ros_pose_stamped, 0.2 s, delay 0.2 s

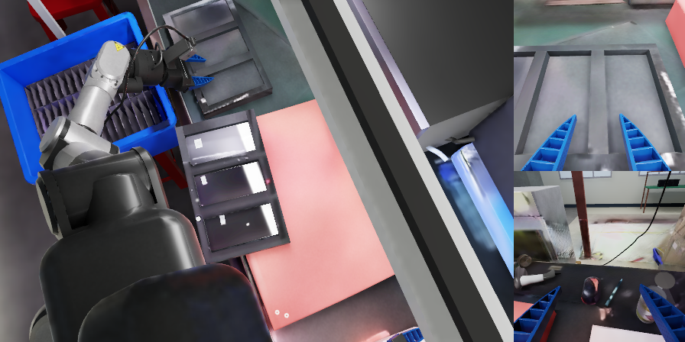R 437 -213 245, 95 15 -29, 15 -99 -1, 102. L 222 620 51, 79 2 -61, 3 -100 0, 56. Camera 137 -8 1158, 10 27 -96, 94 -35 0
right_pose: {position: {x: 0.4369, y: -0.2133, z: 0.2447}, orientation: {x: -0.800, y: -0.056, z: -0.595, w: 0.051}}
right_gripper: {position: 0.1022}
left_pose: {position: {x: 0.2215, y: 0.6196, z: 0.0508}, orientation: {x: -0.896, y: -0.015, z: -0.443, w: 0.005}}
left_gripper: {position: 0.0556}

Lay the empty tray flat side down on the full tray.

left_pose: {position: {x: 0.2208, y: 0.6200, z: 0.0451}, orientation: {x: -0.896, y: -0.016, z: -0.444, w: 0.004}}
left_gripper: {position: 0.0561}
